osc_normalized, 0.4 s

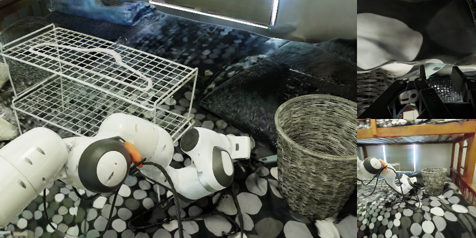R 838 329 24, 76 15 -63, -15 99 6, 41. Camera 263 -499 968, 27 74 -62, 94 -34 0

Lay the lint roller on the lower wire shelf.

[0.055, 0.019, -0.063, 0.010, -0.012, 0.000, 0.05]
